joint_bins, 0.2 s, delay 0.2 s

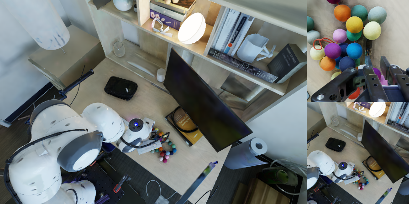R joints 5 28 -9 -146 5 182 -68, 461 -67 23, 12 -10 -99, -83 53 -15, 20. Camera 282 -257 1076, 35 29 -89, 64 -76 0

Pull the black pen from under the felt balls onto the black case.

127 131 129 130 128 129 128 59
